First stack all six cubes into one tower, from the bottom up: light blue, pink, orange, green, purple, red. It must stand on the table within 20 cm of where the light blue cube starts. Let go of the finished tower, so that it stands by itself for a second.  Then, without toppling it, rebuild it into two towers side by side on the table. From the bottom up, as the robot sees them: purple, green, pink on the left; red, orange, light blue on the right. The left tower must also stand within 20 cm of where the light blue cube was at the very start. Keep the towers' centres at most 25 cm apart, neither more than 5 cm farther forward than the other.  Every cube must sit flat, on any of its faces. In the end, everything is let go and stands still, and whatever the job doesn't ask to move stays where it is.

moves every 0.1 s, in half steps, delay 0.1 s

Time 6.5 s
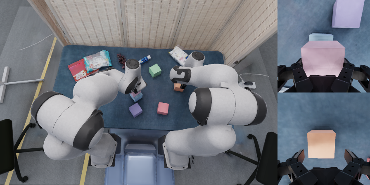C569 R579757366500600499484499401085e567615282 L493749349500600500420500440064e447612270

R502508505 L507506499
R502508505502502501500 L510508498
R502512505 L511508496500502500490
R503512504 L508510497
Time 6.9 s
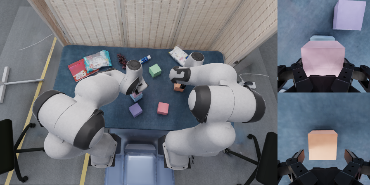C569 R579759367500600500483500401085e567616284 L494750348500600500420500440064e448613271

R501512503 L504512500
R501508503 L502510501
R501504503 L501506503
hold
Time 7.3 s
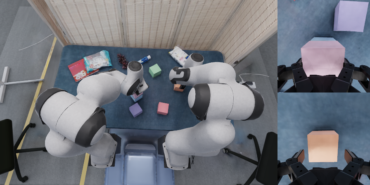C569 R579761367500600500483500401085e567617286 L495752348500600500419500441064e448613273

hold
hold
hold
R504520502 L499510502500502500490
R507540504 L499520502
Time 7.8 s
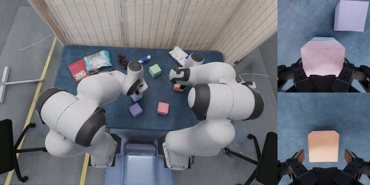C569 R579761367500600500483500401085e568618288 L495752348500600500419500441064e449613274

R506556505 L499522502
R502554505 L499518502
R498534504 L499508502502502501521
R498522504 L498504499502500501521
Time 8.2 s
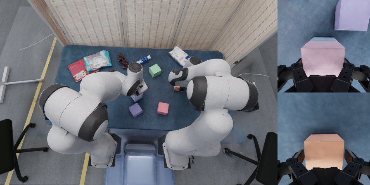C569 R580772368500600500483500401085e569621295 L495756348500600500419500442064e450614276

R499508502500500500460 L498500499500500500521
R499502502500500500460 L499496497500500500513
R499498502500500500460 L498480499
R499496502500500500460 L496464498
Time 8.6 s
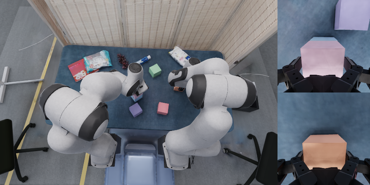C569 R580773368500600500483500401067e569621296 L495755348500600501419500442084e449613274

R496482500500500500460 L491444495
R492468498500498500460 L485434495
R474450494500494500460 L470436494
R462446487498490499490 L456446493
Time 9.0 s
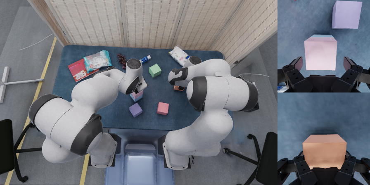C569 R578767368500600500485500401066e568619291 L492742348499600501419500442084e445612264

R451448486498488499490 L442466491
R449454485501488498490 L437476488
R446462486501488498490 L434484489
R444466483500488500490 L433486491
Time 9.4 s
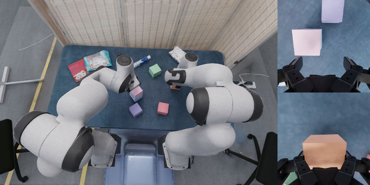C569 R567757365500600500495500400066e565615281 L479736347500600500419500441084e440612254

R443466484500488500490 L433488491
R441466484500488500490 L431488490
R437468482500488500490 L434488489
R438470484500488500490 L435488492
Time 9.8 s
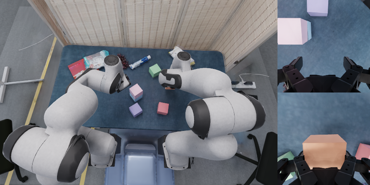C569 R555750362500600500505500400066e562613272 L464734346500600500419500441084e436613246

R440472485500488500490 L441490492
R438474484500490500490 L445490493
R437474484500490500490 L453492492
R437474484500488500490 L457492492
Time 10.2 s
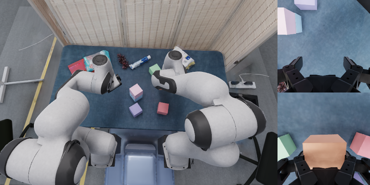C569 R542744359500600500514500401066e561612266 L453732345500600500419500441084e434614241

R438476484500488500490 L463494493
R437476486500488500490 L465494494
R437476484500490500490 L470494494
R437476484500490500490 L471494494
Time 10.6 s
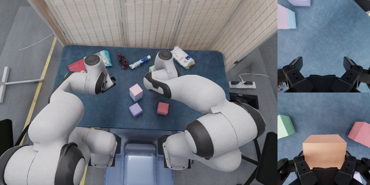C569 R528739356500600500523500403066e559612262 L445731344500600500419500441084e434615237

R437476484498488499490 L476494494
R437478486498488499490 L476496494
R441480488500488500490 L479496494
R447486489500490500490 L480498495
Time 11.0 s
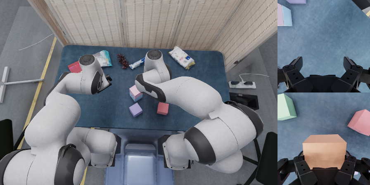C569 R515734353500600500533500406066e558612260 L440730343500600500419500441084e434615236

R454490488500490500490 L485498495
R458490490500488500490 L487498495
R462492492500488500490 L487496495
R463494493500488500490 L487496495
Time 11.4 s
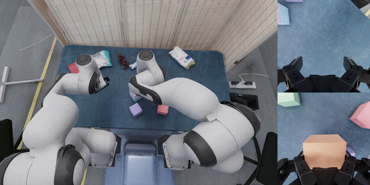C569 R506732351500600500541500409066e557612260 L437729343500600500419500441084e434616235

R467496494500488500490 L493498496
R470498494500488500490
R476500494500488500490
R477502497500488500490
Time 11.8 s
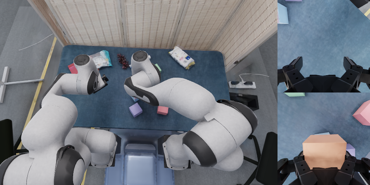C569 R500731349500600500550500413066e556612261 L436729343500600500419500441084e434616234

R479504496498488499490
R481506497500490500490
R489504499
R493506501501496498490
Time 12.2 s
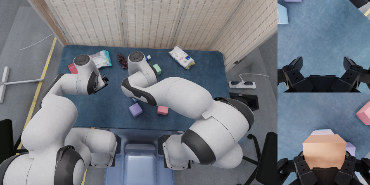C569 R496732348500600500555500417066e555612263 L436729343500600500419500442084e434616234

R492510498501494498490
R491508500
R495508502
R499510502500498500490
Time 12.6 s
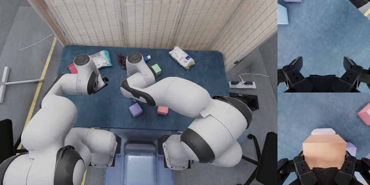C569 R495734348500600500558500418066e555612264 L436729343500600500419500442084e433616234

R499510502
R499504502
hold
hold
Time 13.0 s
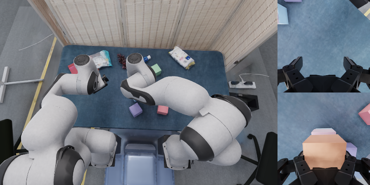C569 R495735348500600499558500419066e554612265 L436729343500600500419500442084e433616234

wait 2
R504510504
R507520508
R505524507
R500520504
R497510501502500501519
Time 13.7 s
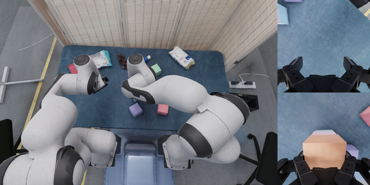C569 R496738349500600499558500419066e554613267 L436729343500600500419500442084e433616234

R498506499500500500519
R501502498501500498519
R500498500501500498513
R499480502500500500505
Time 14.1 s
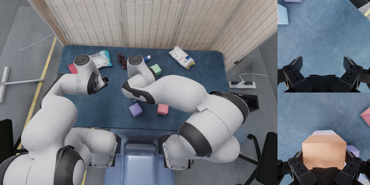C569 R496739349500600500558500419085e554613267 L436729343500600500419500442084e433616234

R500464500
R509438509
R517424520
R530442538498502499500
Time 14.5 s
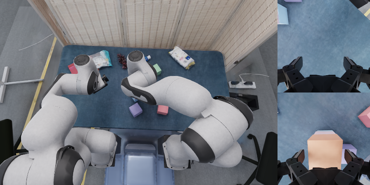C569 R497727352500600501558501419085e555612264 L436729343500600500419500442084e433616234

R536470548
R540506554500502500500
R539516556
R536526552500502500500
